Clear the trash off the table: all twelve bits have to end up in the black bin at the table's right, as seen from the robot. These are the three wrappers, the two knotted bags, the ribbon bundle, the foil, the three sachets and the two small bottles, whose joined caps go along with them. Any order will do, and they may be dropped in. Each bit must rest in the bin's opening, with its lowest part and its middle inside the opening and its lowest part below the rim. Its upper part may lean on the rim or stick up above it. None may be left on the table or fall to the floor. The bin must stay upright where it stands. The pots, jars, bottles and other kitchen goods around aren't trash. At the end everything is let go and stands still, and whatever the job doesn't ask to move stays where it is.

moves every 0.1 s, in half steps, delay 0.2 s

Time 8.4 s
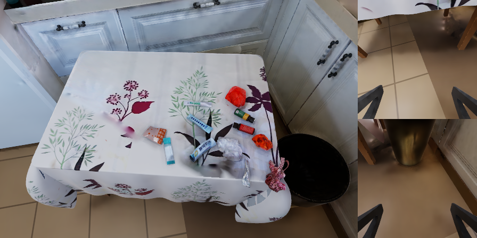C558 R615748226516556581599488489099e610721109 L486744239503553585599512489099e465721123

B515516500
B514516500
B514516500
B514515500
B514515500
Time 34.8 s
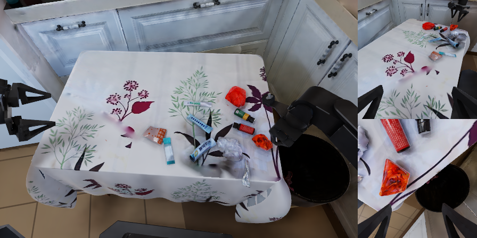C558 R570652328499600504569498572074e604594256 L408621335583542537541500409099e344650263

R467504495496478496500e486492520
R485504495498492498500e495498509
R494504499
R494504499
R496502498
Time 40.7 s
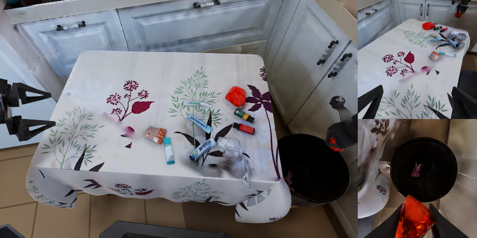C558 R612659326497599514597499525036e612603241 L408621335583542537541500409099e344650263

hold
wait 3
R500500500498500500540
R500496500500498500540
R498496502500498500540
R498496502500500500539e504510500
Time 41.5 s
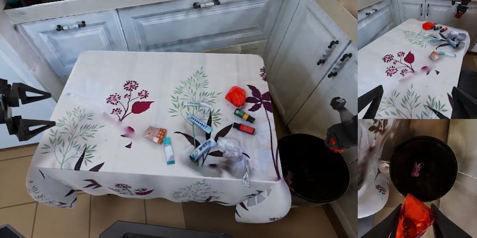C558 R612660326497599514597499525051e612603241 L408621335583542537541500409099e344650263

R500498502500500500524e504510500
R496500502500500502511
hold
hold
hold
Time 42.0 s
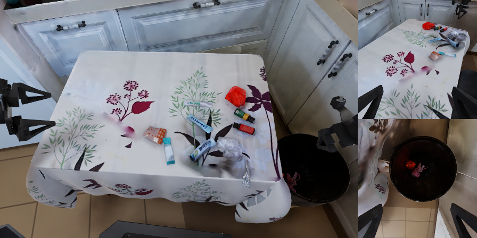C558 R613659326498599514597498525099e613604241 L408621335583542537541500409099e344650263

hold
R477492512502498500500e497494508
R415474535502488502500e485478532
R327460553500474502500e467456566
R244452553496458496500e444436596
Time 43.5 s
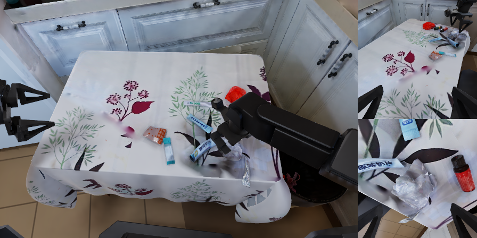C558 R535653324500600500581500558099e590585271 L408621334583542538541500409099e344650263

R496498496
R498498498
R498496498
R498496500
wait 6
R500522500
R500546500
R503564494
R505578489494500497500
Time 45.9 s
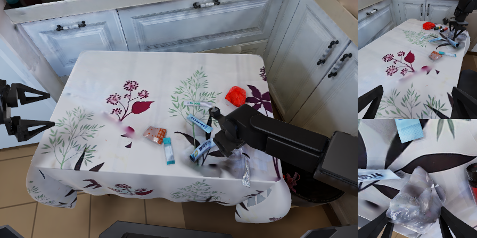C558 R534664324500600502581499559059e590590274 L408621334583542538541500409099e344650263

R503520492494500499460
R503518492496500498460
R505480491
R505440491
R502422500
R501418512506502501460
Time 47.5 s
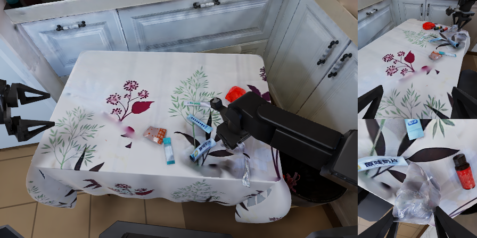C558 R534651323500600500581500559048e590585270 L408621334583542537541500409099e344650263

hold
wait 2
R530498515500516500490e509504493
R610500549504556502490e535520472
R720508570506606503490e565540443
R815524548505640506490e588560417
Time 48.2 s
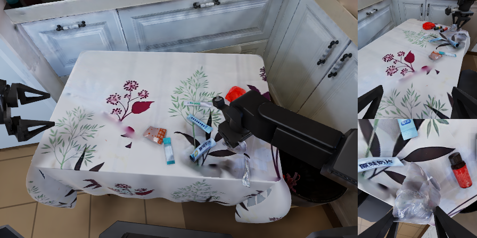C558 R538651325501600500585499552048e591585269 L408621334583542538541500409099e344650263

R713522517501590506490e557542444
R703532480499584506490e547540447
R708540454494592501490e539540450
R699544441494582503490e540542445
R599530462496540504490e523526469
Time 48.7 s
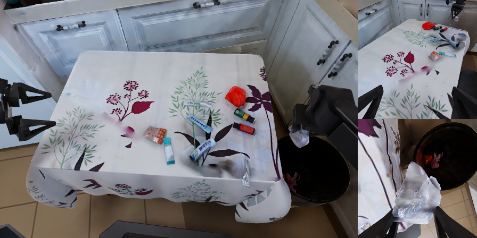C558 R593655331501600502594499466048e604594256 L408621335583542537541500409099e344650263

R516508494498508500490
R492500505
R492502503
R496504500
R496504500
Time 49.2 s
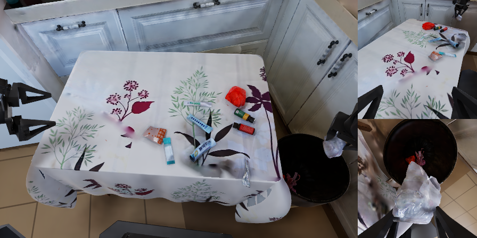C558 R614659325500600500581500441048e608599249 L408621335583542537541500409099e344650263

R496504498
R498504498
hold
hold
hold
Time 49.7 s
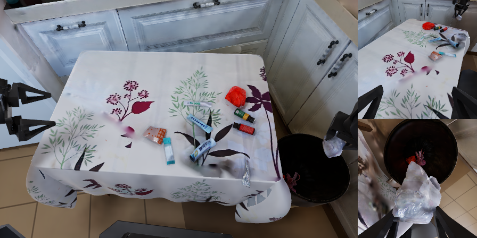C558 R613659325500600500581500441048e608599249 L408621335583542537541500409099e344650263

hold
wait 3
R500498500500500500540
R500496500500498500540
R500496500500500500540
R500496500502500500527
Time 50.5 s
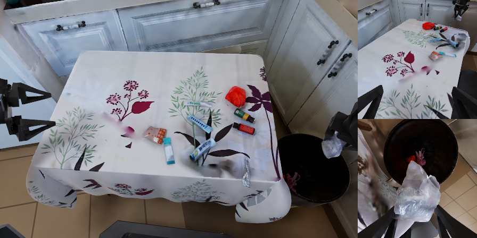C558 R613660325500600500581500441063e608599249 L408621335583542537541500409099e344650263

R500496500502500500513
R500496500500500500505
R502496502
R502496502
R504496500
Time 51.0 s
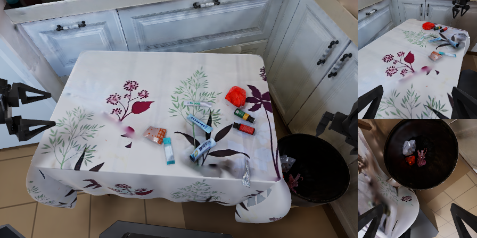C558 R613660325500600499581500442099e608599249 L408621335583542537541500409099e344650263

hold
hold
R495496511500498500500e495496509
R478486535500490498500e481486532
R451472572500478496500e461472567
R415464608500466496500e438464601
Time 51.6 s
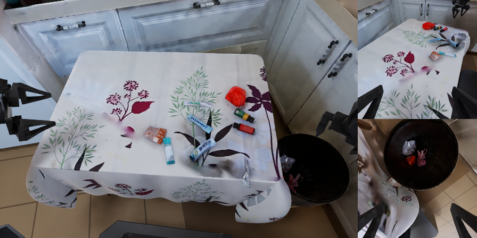C558 R612659326501600500582499443099e607598252 L408621335583542537541500409099e344650263

R387464627500460496500e418466619
R363468631500456496500e401472625
R343478627500454500500e388480623
R327488617500456502500e382492615
R331498598500458502500e382502599
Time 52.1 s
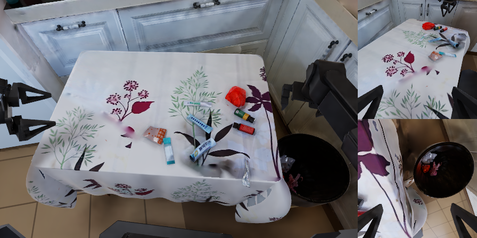C558 R585651353504600500597496476099e590591274 L408621335583542537541500409099e344650263

R343506575499462506500e394510580
R379508553498474504500e418512557
R427506532498486504500e449510533
R475504513e481506512
R502500504
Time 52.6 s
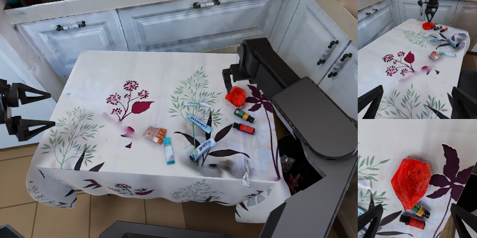C558 R546651372502600500599498511099e564591295 L408621334583542537541500409099e344650263

R506500501
R504500502
R504502502
R504502500
R502502500
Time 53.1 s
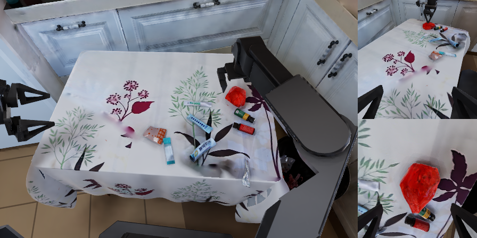C558 R544651373501600500599499512099e562591297 L408621334583542538541500409099e344650263

hold
hold
hold
hold
hold
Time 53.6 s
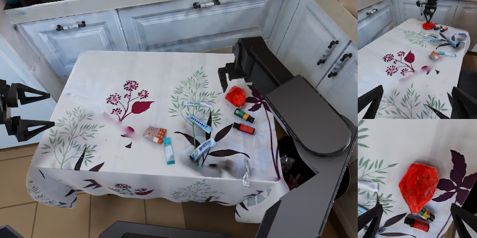C558 R545651373501600500599499511099e562592297 L408621334583542538541500409099e344650263

R502524500
R502550498
R503570494
R499576490e525546512
R495554492e521538508
R489534491
R494508497502498500460
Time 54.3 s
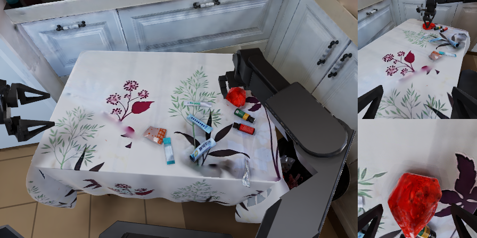C558 R546663374501600500599499510099e565597299 L408621334583542538541500409099e344650263

R494496499502498500460
R494494497500498500460
R496494498502498500460
R496494498502498498460
R496492498500498498460
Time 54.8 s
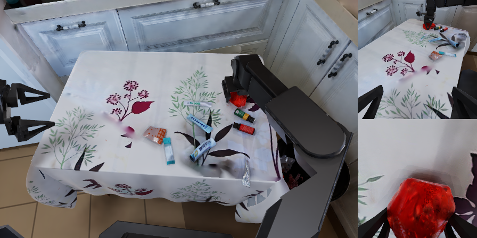C558 R545667373500600500599500510067e566601299 L408621334583542538541500409099e344650263

R496462498
R496430500
R499414506
R497420510506500499490
R495456509
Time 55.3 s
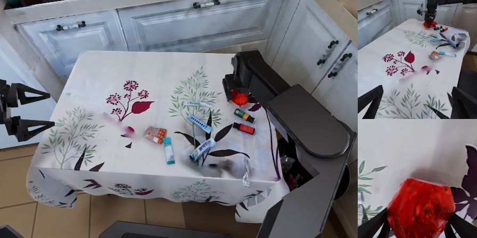C558 R546660372501600497599500511067e566598298 L408621334583542538541500409099e344650263

R495484509
R496494504
R496494504
R496494504
R496494504
R496496504
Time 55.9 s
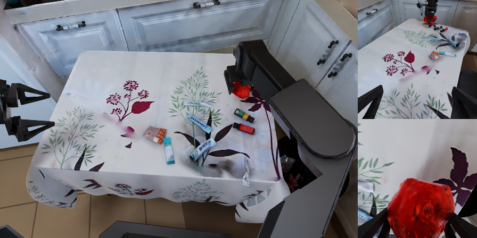C558 R546653372501600499599499511067e565594297 L408621334583542538541500409099e344650263

R496496502
hold
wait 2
R520496496e513496491
R575490482504498498490e547492471
R649486459506496495490e590488439
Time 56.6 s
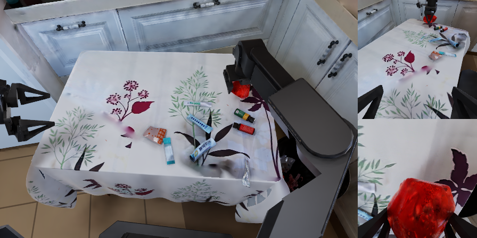C558 R545653373501600499599499512067e567594296 L408621334583542538541500409099e344650263

R719490422503500494490e631492402
R740508390499500494490e645504379
R716528364496494498490e636516368
R680544351494490503490e617526364
R640552355494490505490e594532372
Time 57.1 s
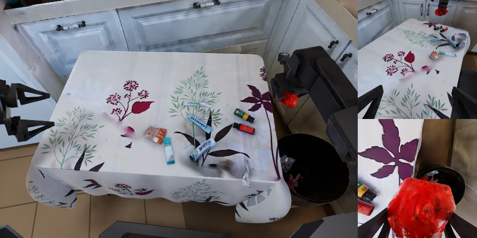C558 R586650357503600503598496518066e588593278 L408621334583542538541500409099e344650263

R596550380494492505490e568534395
R550538420494494505490e539524434
R511520467e513510474
R495506492
R492504497
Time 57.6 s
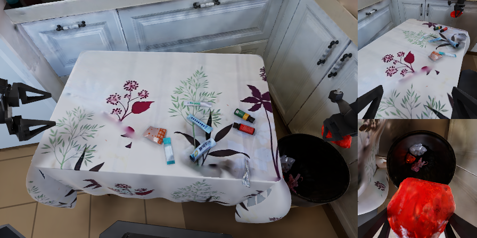C558 R615659330499600501597501522066e608600252 L408621335583542537541500409099e344650263

R494504497
R494504497
R496504496
R498504498
R498502498
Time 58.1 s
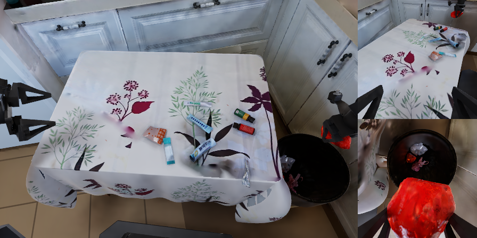C558 R614659329499600500597501523066e608600252 L408621335583542537541500409099e344650263

hold
hold
hold
hold
R502498500500500498524
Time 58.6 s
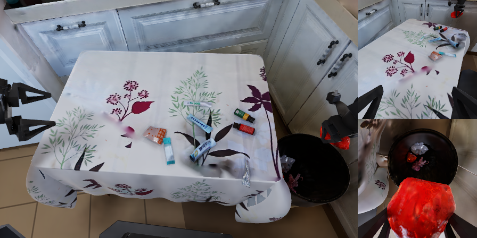C558 R614659329499600500597501524066e608600252 L408621335583542537541500409099e344650263

R502496500500500498524
R500496500500500500521
Re508512495
Re508512495
R496504502
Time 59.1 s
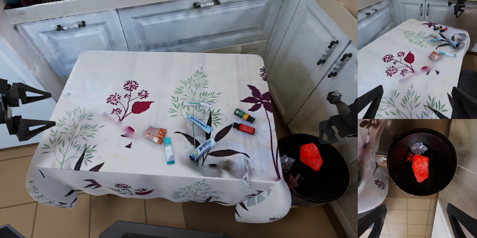C558 R614659329501600499597500524089e608600252 L408621335583542537541500409099e344650263

R502512496
R503510494
R504508496
hold
hold
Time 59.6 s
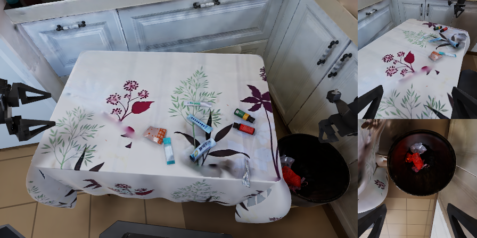C558 R614658329500600500597500525089e608600252 L408621335583542537541500409099e344650263

hold
R500496502
hold
R478494518502492498500e492494515
R416482561504470496500e468480558
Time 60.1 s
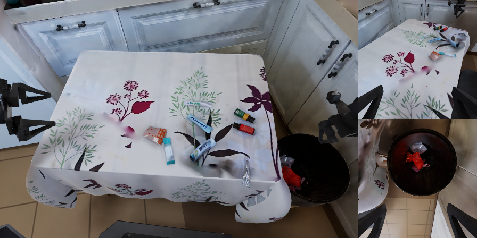C558 R614659329500600500597500525089e607600253 L408621335583542537541500409099e344650263

R328474609502442496500e431464612
R249474631502420496500e395458650
R224490612500418498500e379468650
R260508566496432500500e390484618
R342514531496456500500e425496572
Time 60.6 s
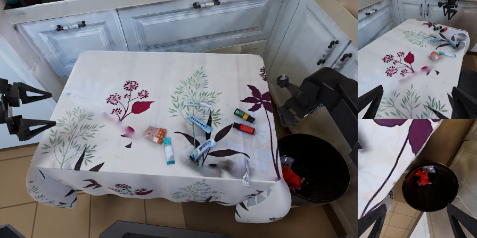C558 R579655349501600502579498561089e596596271 L409621335583542537541500409099e344650263

R434506507498482502500e469500527
R490498501
R506498499
R502496500
hold
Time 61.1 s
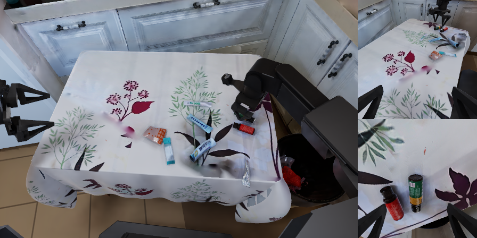C558 R550657355500600500559500581089e581594286 L408621334583542538541500409099e344650262

hold
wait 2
R502502500500500500460
R504506502500500500460
R504506502500500498471
R504508500500502498492
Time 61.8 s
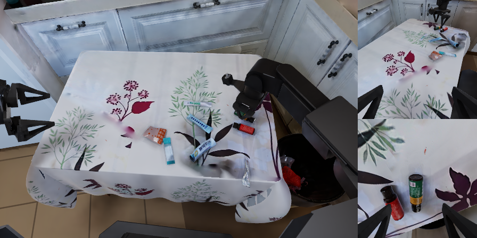C558 R550657355500600500559500581064e581594286 L408621334583542538541500409099e344650263

R502534500
R504558500
R503558492494498499500
R503542490494498497500
R502518496
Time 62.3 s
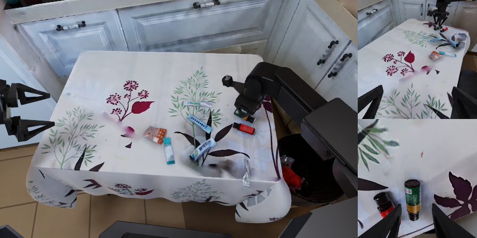C558 R550662356499600502560500580045e582596287 L408621334583542538541500409099e344650263

R502514496
R502516496
R502518496
R502518496498500498460
R501514494498500498460
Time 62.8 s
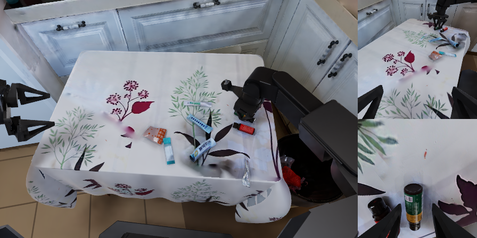C558 R550665356499600501560500580045e582597288 L408621334583542538541500409099e344650263

R503510494498498498471
R503510494498498498480
R504510496498500498480
R504510496498500498480
R502482496
R502456496
R498440502
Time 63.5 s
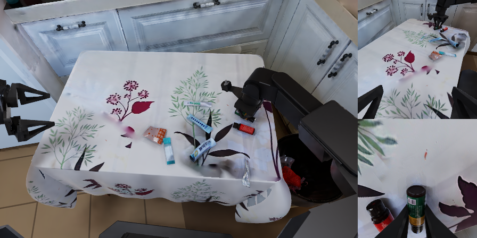C558 R551666356499600500560500580021e582598288 L408621334583542538541500409099e344650263

R499430510506500501490
R497448510506500501490
R497468512506502501490
R495480511
R495480511
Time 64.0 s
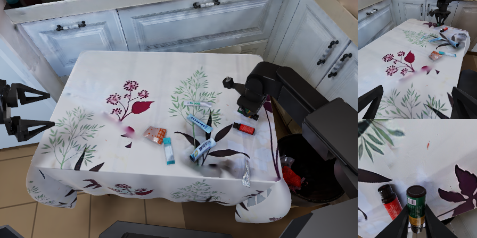C558 R551660354501600497559502581021e582595286 L408621334583542538541500409099e344650263

R495480511
R495480511
R495480509
R494486505
R494492503
R496498500
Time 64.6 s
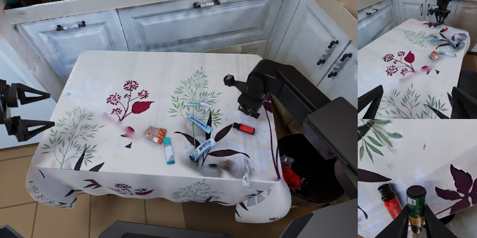C558 R552658355500600499560501580021e582594286 L408621334583542538541500409099e344650263

hold
hold
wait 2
R530496495500502500490e513500489
R608492479502508498490e546502457
R706494451504518498490e586506415
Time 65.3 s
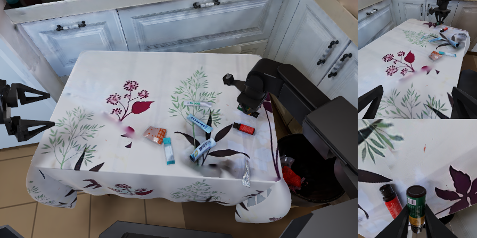C558 R551657355500600499559500581021e583594284 L408621334583542538541500409099e344650263

R785504413502530498490e615518380
R692512435500524500490e574518418
R661522422498520500490e559522424
R639528405494506499490e551522426
R635526407496516500490e550524422
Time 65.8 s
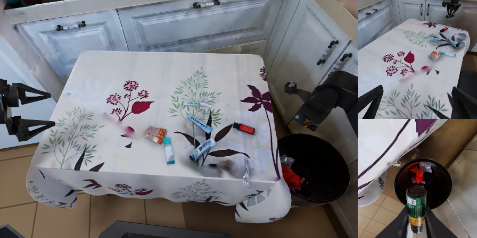C558 R595656341500600502568499573021e600597266 L408621335583542537541500409099e344650263

R583526445498516500490e528518457
R519512486
R496500500
R496504498
R500506496
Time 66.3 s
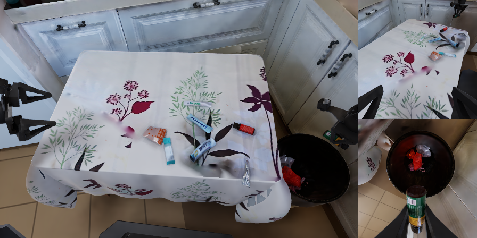C558 R614659328499600501573500569021e607600255 L409621335583542537541500409099e344650263

R500508496
R500506496
R498504496
hold
hold
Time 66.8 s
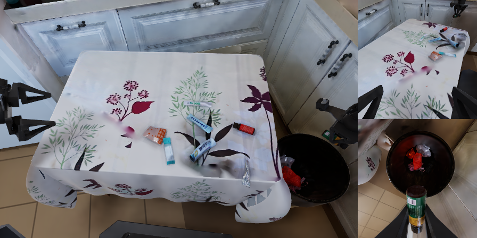C558 R614659328500600500572500569021e606599256 L408621335583542537541500409099e344650263

hold
hold
R502498500500500500529
R502496500500500500529
R500496500500500500524
R500496500500500500505e504510500
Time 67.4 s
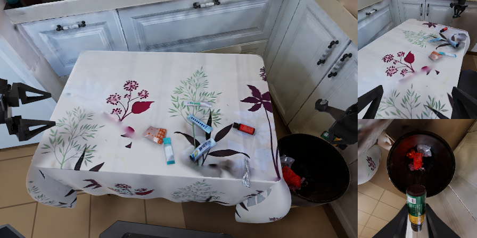C558 R613659328500600500572500570035e606599256 L408621335583542537541500409099e344650263

Re504510500
R496502504
R502512498
R502508498
hold
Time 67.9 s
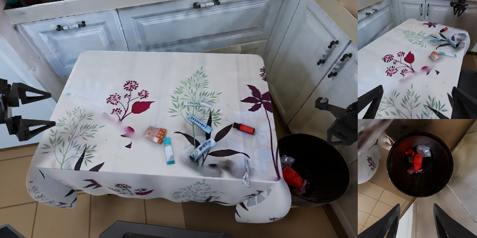C558 R613658329501600501571499570048e607600255 L408621335583542537541500409099e344650263

hold
hold
hold
R466494520500494500500e492494515
R372484560502478500500e467480552
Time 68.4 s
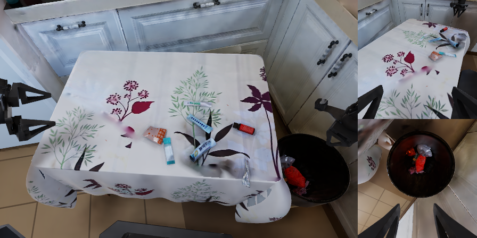C558 R613659328500600500571500570048e606600257 L408621335583542537541500409099e344650263

R250480593502454500500e434462596
R292482567500454498500e442468581
R273494537496450498500e432472582
R280508511496462502500e435482571
R291512497496458500500e433482569
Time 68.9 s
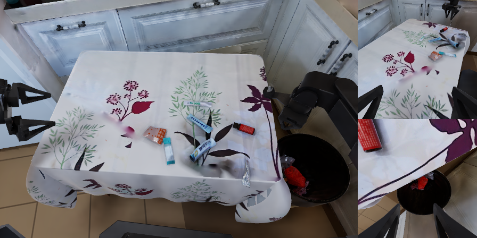C558 R577655342501600502555498584048e596595270 L408621334583542537541500409099e344650263

R380504488496470498500e460488538
R475500491498492500500
R506502497
hold
hold
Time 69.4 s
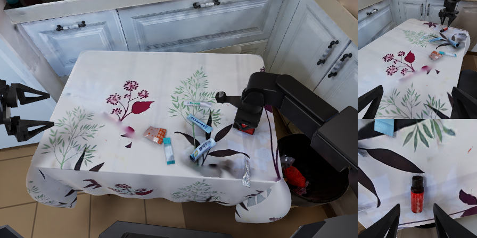C558 R547657343501600500537500593048e587593280 L408621334583542538541500409099e344650262

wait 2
R500528500
R502558502
R506554497
R501532492
R502512496
